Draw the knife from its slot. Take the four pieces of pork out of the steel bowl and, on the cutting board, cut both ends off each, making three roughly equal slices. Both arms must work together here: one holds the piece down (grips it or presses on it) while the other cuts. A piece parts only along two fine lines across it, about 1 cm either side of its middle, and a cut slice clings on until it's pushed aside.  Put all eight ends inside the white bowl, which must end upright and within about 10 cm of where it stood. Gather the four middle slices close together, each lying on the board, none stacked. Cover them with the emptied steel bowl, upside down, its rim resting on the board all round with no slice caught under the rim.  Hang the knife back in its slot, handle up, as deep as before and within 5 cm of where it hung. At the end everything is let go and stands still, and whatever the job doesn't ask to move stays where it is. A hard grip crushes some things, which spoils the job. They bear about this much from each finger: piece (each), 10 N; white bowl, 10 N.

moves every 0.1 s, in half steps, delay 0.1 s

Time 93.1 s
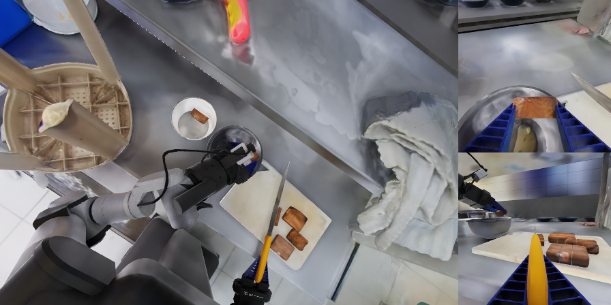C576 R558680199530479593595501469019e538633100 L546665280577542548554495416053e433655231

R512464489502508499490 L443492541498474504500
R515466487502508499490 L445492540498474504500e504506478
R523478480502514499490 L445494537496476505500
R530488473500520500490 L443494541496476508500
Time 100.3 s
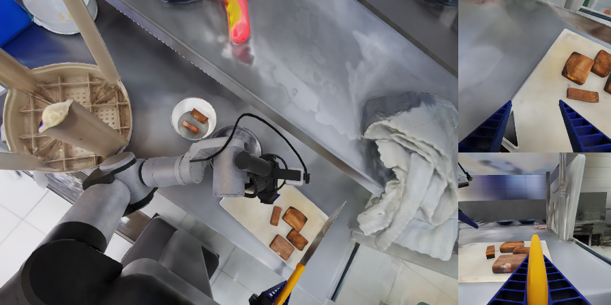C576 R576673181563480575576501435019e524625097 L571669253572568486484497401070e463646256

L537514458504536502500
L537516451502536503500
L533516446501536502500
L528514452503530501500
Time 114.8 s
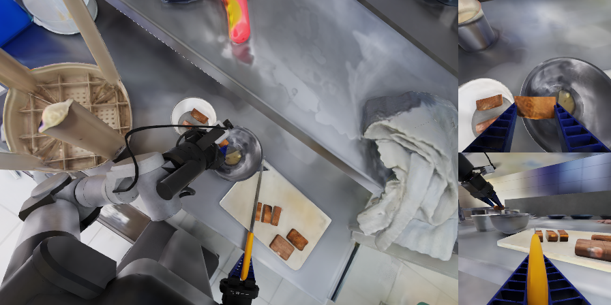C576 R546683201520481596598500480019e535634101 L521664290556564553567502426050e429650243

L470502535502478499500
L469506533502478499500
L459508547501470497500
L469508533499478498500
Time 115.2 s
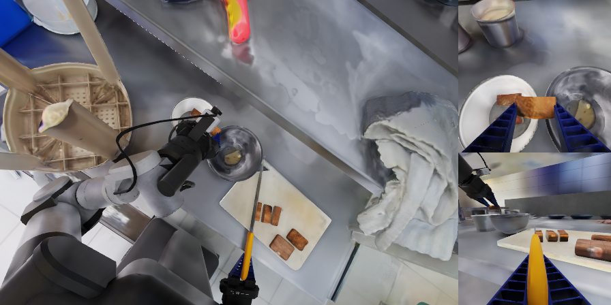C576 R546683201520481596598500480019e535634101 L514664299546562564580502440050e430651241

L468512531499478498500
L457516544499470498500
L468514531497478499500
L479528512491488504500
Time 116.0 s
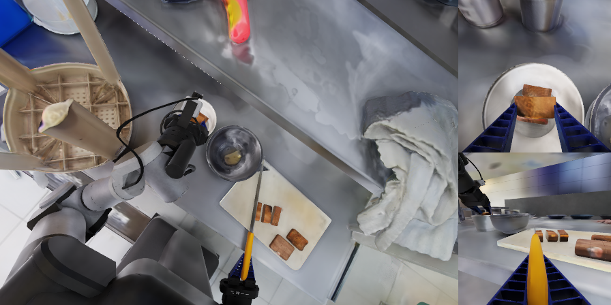C576 R546683201520481596598500480019e535634101 L503674306528568568592500461050e432653237

L497512492497498499514
L502502499500498500513
L502502499500500500508
hold
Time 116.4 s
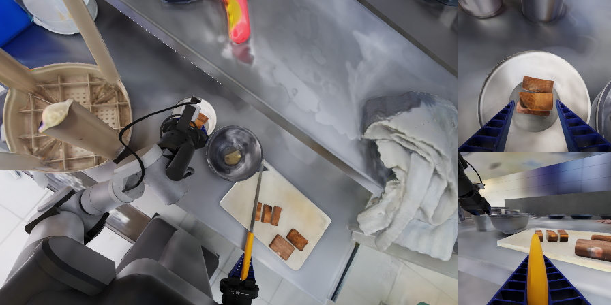C576 R546683201520481596598500480019e535634101 L502677305527569567592500462062e431654235

hold
hold
L505480511502500499500
L510458522505500497500
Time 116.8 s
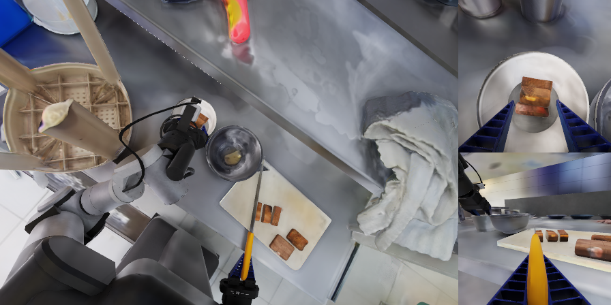C576 R546683201520481596598500480019e535634101 L502676305528569567592500462062e431654235

L511442527514500495500
L509442520520500494500
L505466511514502495500
L504490502
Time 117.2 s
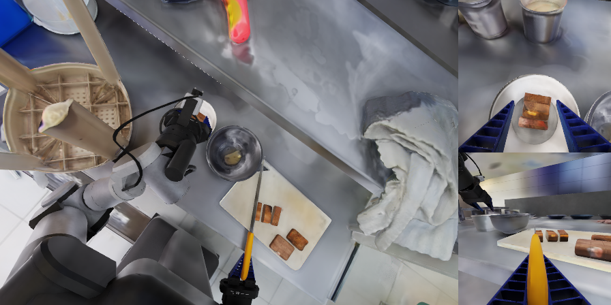C576 R546683201520481596598500480019e535634101 L504667309530562573592500462062e433653238

hold
hold
hold
L519498478498510501500
L538498453499522503500
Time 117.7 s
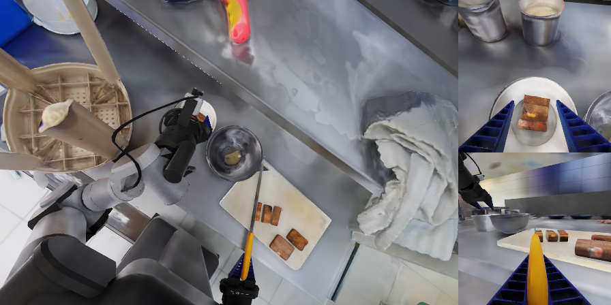C576 R546683201520481596598500480019e535634101 L505666309531561572592500460062e433653238

L543496446499526503500
L543496446499526503500
L545496445501526504500
L543496446501524504500
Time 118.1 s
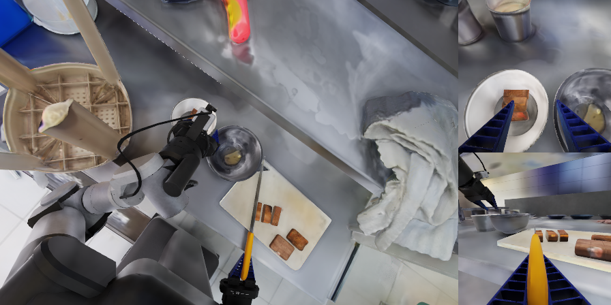C576 R546683201520481596598500480019e535634101 L513666298542563566583502445062e433653238

L543496446499526503500
L547496444499528503500
L541496450499524503500
L543498449499524503506
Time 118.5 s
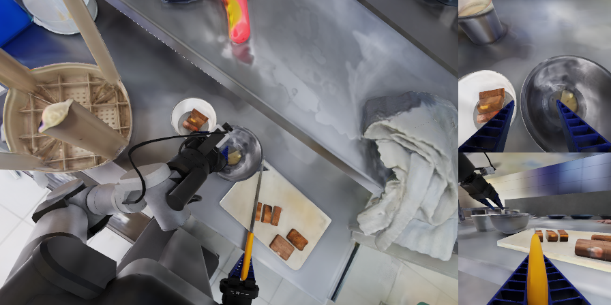C576 R546683201520481596598500480019e535634101 L522666287552564557572504430062e435653239

L548498446499528503506
L543498449499526503500
L544500451499524503500
L548502446498526504500
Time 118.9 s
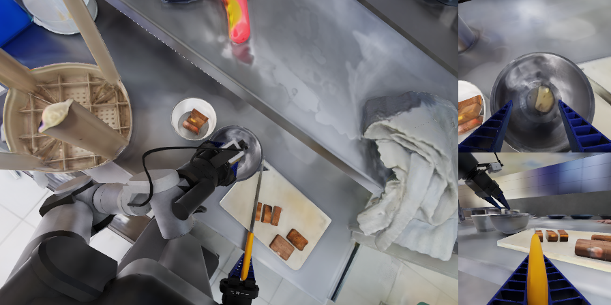C576 R546683201520481596598500480019e535634101 L531666276560566546558505419068e438653241

L544502451498524504500
L543502454498524504500
L546506447499528506500
L543504454501524504500
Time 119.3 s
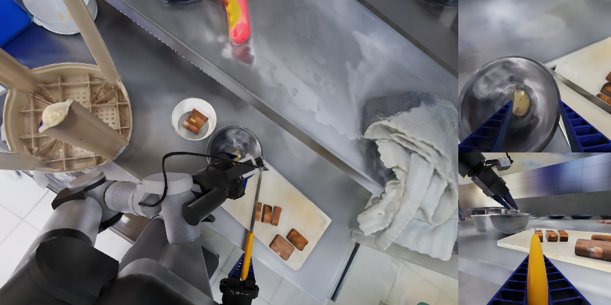C576 R546683201520481596598500480019e535634101 L540666266565568533542505409068e444653244

L542504452498524504500
L545506445496528505500
L539506454498524504500e531488528
L539508454498522504500e529484529
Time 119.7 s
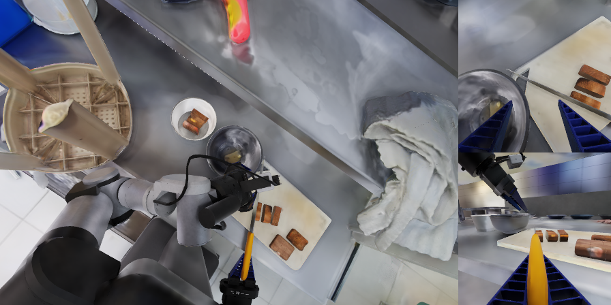C576 R546683201520481596598500480019e535634101 L549668255568571520524504403068e451653247

L540510449499526506500
L536508454498524504500
L533512453498524504500
L532514451498524504500
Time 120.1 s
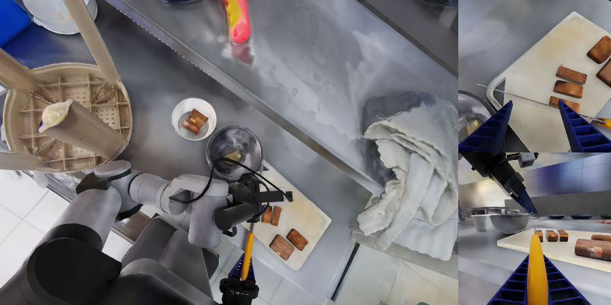C576 R546683201520481596598500480019e535634101 L556670245568573507507503400068e457650251

L530512455498522504500e527482523
L518506476499512503500e517482525
L512508485499510503500
L511510478499512503500
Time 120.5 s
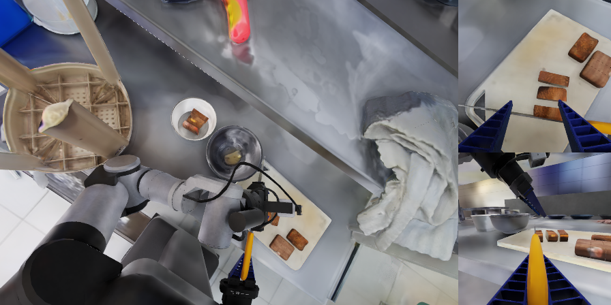C576 R546683201520481596598500480019e535634101 L561672238566575497494501400068e462648253

L513510479499512503500
L513506479498510501500
L510506486500508500500
L509504484500508500500e509490513
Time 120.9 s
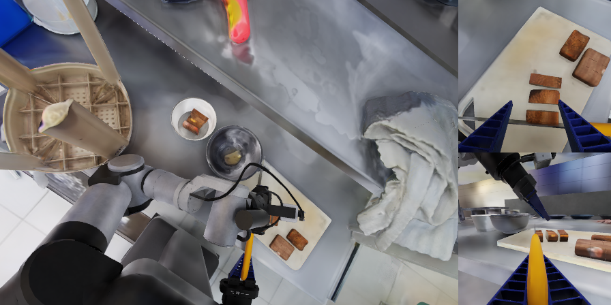C576 R546683201520481596598500480019e535634101 L562674234564576491486500401068e464647254

L507504486498506501500e510488515
L506504491501504502500
L506504491501504502500
L506502491500504500500
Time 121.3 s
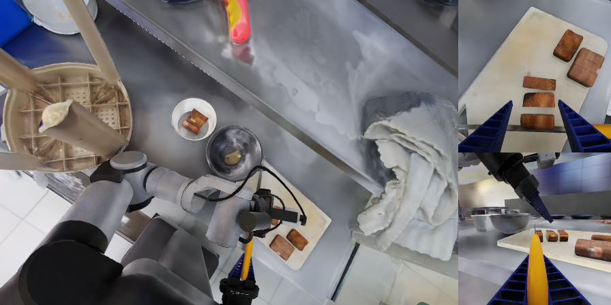C576 R546683201520481596598500480019e535634101 L564675231564576489482500402068e465646255

L504500495
hold
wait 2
L508528494500504500500
L513558491
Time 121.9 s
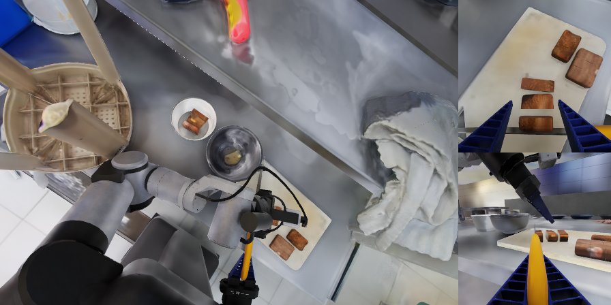C576 R546683201520481596598500480019e535634101 L565676230564576487481500402068e465646255

L506564494
L499550496
L497526499498500501495
L497510499499500503495
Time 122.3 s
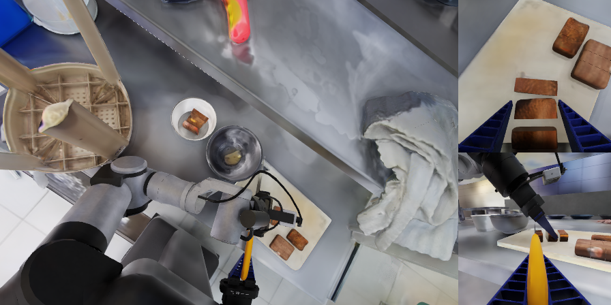C576 R546683201520481596598500480019e535634101 L566686229563576486479500402067e463648253

L498502501501500502495
L499500503500500500495
L500500500500500500495
L498500501500500500495
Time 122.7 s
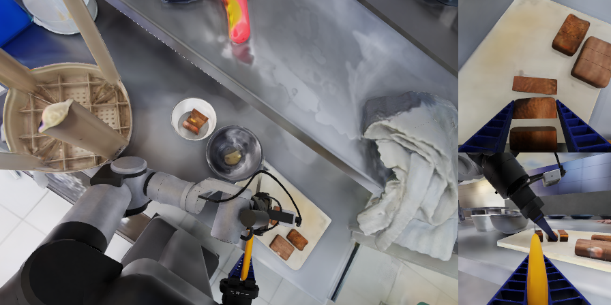C576 R546683201520481596598500480019e535634101 L566687229563577486479499402060e463648253

L499500503500500500495
L498500501500500500495
L498500501500500500495
L500500500500500500495
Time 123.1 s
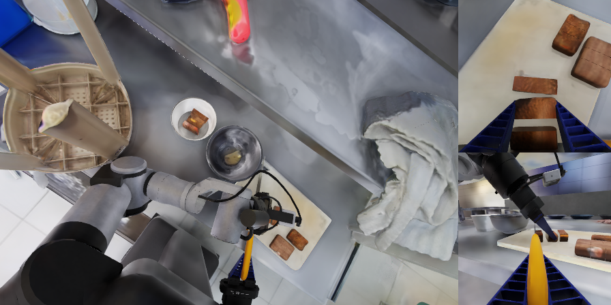C576 R546683201520481596598500480019e535634101 L566687229563577486479499402054e463648253

L500500500500500500495
L500500500500500500495
L500500500500500500495
hold
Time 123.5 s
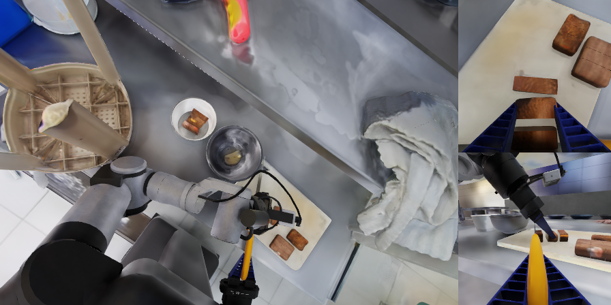C576 R546683201520481596598500480019e535634101 L566687229563577486479499402050e463648253

hold
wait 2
L500478500500500500495
L500454500500500500508
L504438499
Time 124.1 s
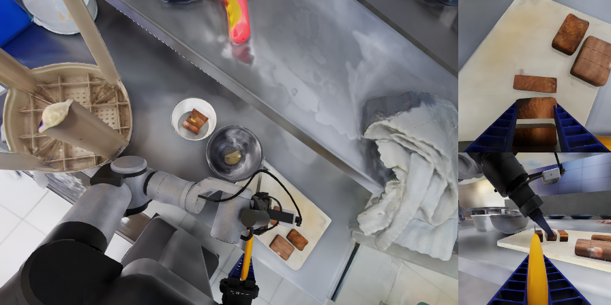C576 R546683201520481596598500480019e535634101 L565684229562577486479499402048e464648253

L506438498
L504462499e515482519
L503486498e505488514
hold
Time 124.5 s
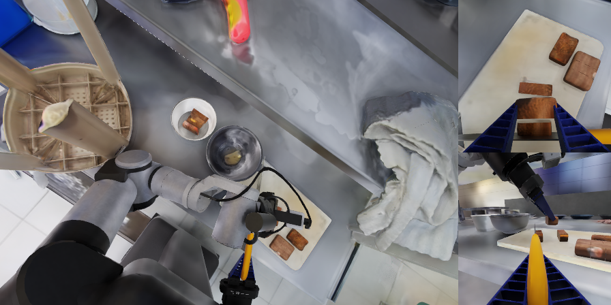C576 R546683201520481596598500480019e535634101 L566675229563577486479499402048e467645256

hold
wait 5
L508502526499486491500
L515506550498474479500
L503506558497470481500
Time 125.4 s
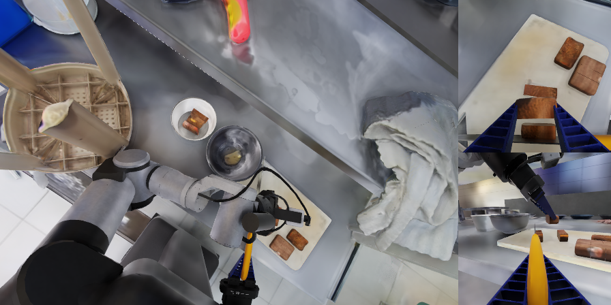C576 R546683201520481596598500480019e535634101 L568675233568573490485501401048e465646256

L496500558497470481500
L487486559500468483500
L475482560501466487500
L468474556500468490500
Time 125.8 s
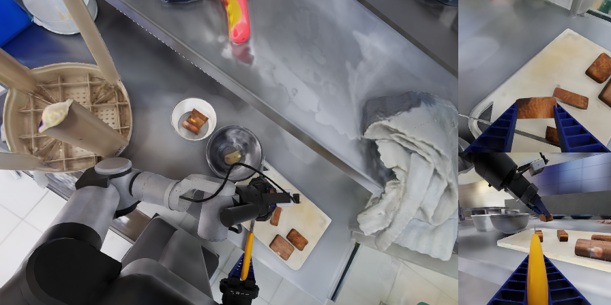C576 R546683201520481596598500480019e535634101 L567673246577563507509501400049e455650251

L459474554501468494500
L469478540501476497500
R519500497500504500490 L468482539499480498500
R539498493500510500490 L460480549499476498500
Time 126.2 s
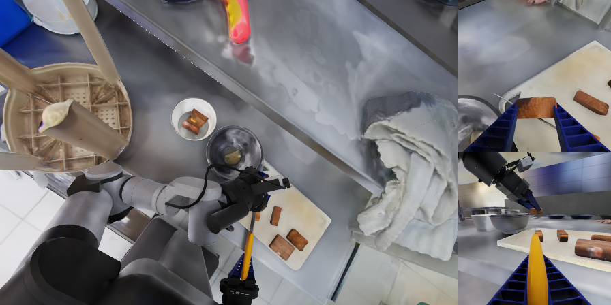C576 R546683201520481596598501479019e535634101 L560668256577560523529501404049e450652248

R543498492500512500490 L457482551500474500500
R539496493500510500490 L457486551500476500500
R542496494500510500490 L454490553498476501500
R543496492500512500490 L452494557498474501500e484506484
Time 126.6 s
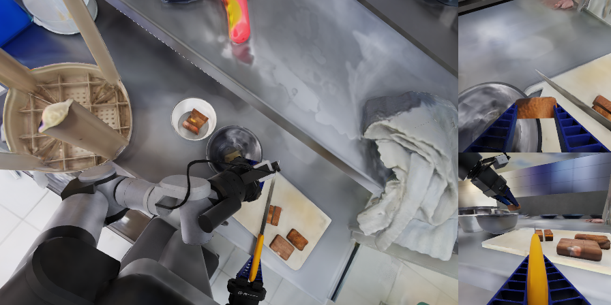C576 R555683199527482594596500472019e535634100 L552664266572559536545500411049e447652247

R527496496500508500490 L453496559499474498500e482506483
R507498500 L453500556497476499500
L450502558498476501500
L469502536498486501500
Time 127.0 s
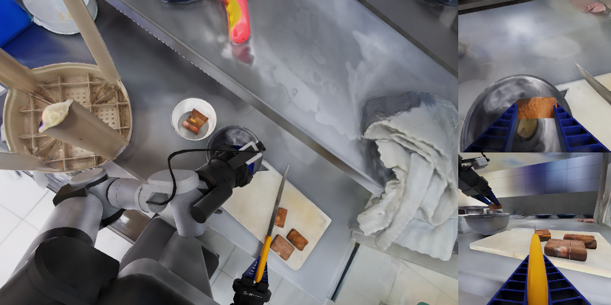C576 R559683198531483593595500468019e535633100 L543663278565559548560499420049e444653245

R498486501 L466504532500486500500
R495474503 L455502545500480500500
R495468503 L448504555500476500500
R497480502 L468502534500486500500
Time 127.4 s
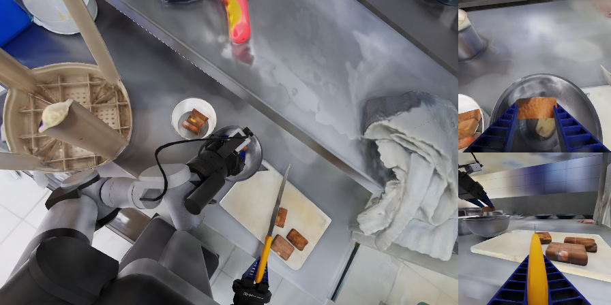C576 R558680199532483593595501468019e534631099 L535663287558559556570499428049e440652245

R506478494502502499490 L464504532500486500500
R511472488502506499490 L454504543500480500500
R516468484500510500490 L444504553500476500500
R510480493500506500490 L464504532500486500500
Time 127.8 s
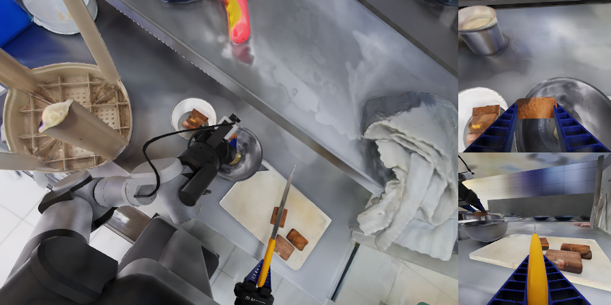C576 R560676197534482592594501465019e533628097 L527663295552558563578499437049e437652244

R519490485502510499490 L461508531499486503500e493504486
R530494473501518497490 L450508541497482502500e494504487
R535496466499522498490 L442512549497478502500
R520498479500512500490 L463508530498486501500
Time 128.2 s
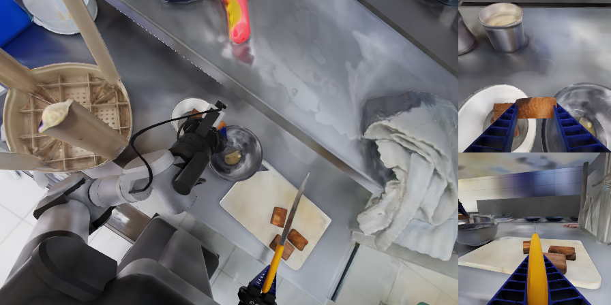C576 R564674193543482588590500456019e530626096 L518664303544559568585499447049e435652242

R523496480500512500490 L461512529496486505500
R531496471500518500490 L449516539493482504500
R535494466502522499490 L442518549493478504500
R541492460502526499490 L460542534487486509500
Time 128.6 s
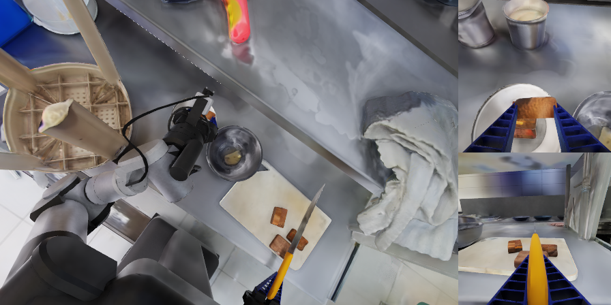C576 R570673187553482583584501446019e526624096 L509666311535561571590499457049e434652243

R548494453500530500490 L482568517479494512500
R532496469500520500490 L492548510486498507500
R512496492501506497490 L494544502491498504500
R501496502 L497552495492500503500
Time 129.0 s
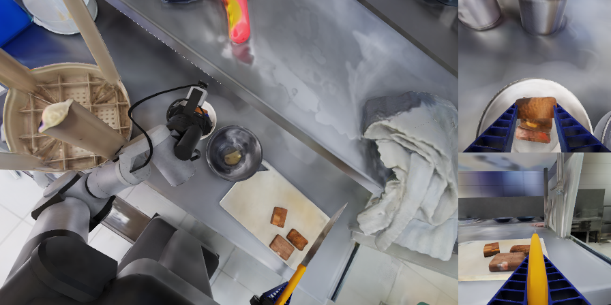C576 R577673180565483574575501434019e521623097 L506675314528570566592500461049e435651244

L496542493495500503515
L498518497498498501515
L499504498500500500509
L498504497
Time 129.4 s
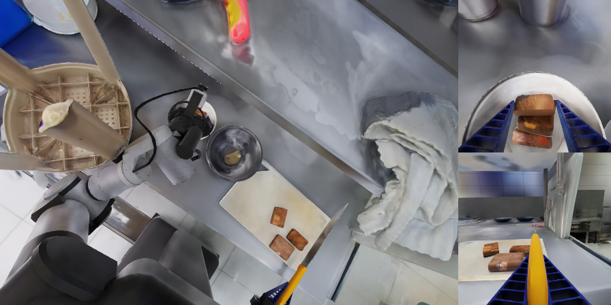C576 R577673180565482574575500434019e521623097 L506681314527571565592500461062e435652243

L496504498
L497504499
hold
L500478500502500499500
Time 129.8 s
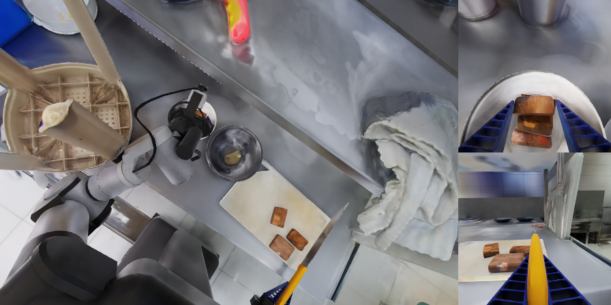C576 R577673180565482574575500434019e521623097 L506681314527571564592500461062e434652243

L501458502503500498500
L504450507508500497500
L503470505
L501476502506500498500
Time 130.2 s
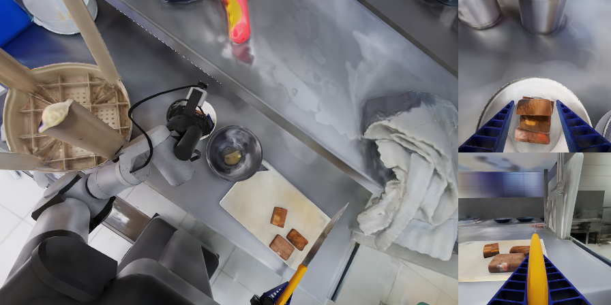C576 R577673180565482574575500434019e521624097 L506675314528570566592500461062e435651244

L498474501508500497500
L499476498507500496500
L499482498
L498484501503498498500
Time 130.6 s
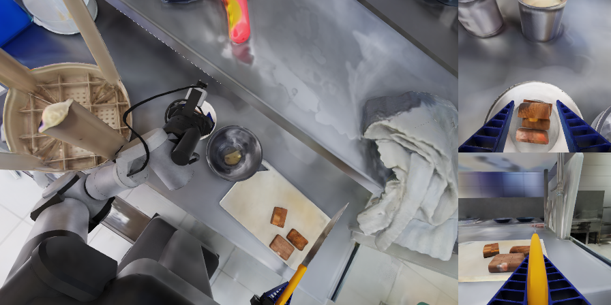C576 R577673180565482574575500434019e521624097 L506670314529566569592500461062e434651244

L498484501504498499500
L500486500506500498500
L502486499
L499488498503500498500
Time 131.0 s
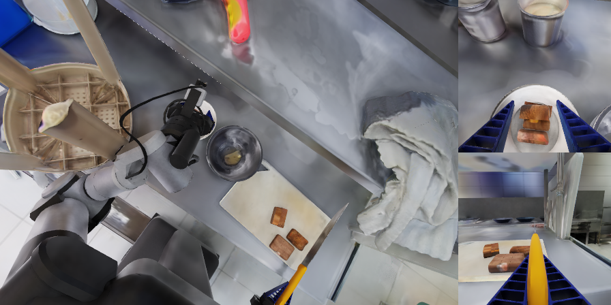C576 R577673180565482574575500434019e521624097 L506667314530564571592500461062e434651244

Re509500496 L500492500
Re509500496
hold
hold
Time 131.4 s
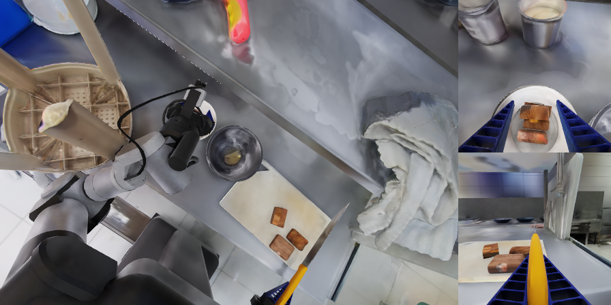C576 R577672180565482574575500434019e522624097 L506666314530563572592500461062e434651244

hold
L516500474500512500500
L533500449498524501500
L532500447497524502500
L531498450498524501500
